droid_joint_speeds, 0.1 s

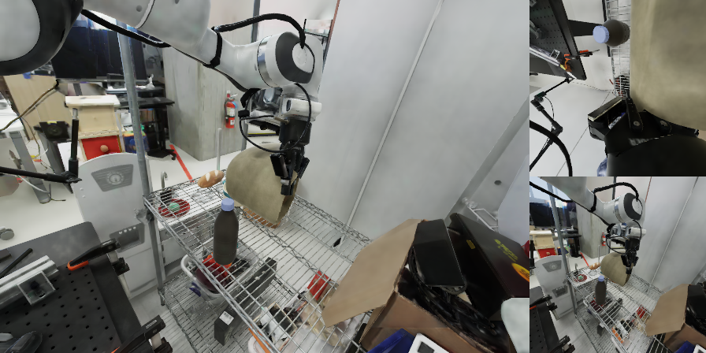R joints -6 48 5 -57 -22 88 88, 688 -116 272, -30 -30 -91, 95 1 -31, 10. Camera 310 -390 559, 64 60 -49, 73 -67 13

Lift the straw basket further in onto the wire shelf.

[-0.06, 0.14, -0.04, 0.12, -0.01, 0.04, -0.09, 1.00]
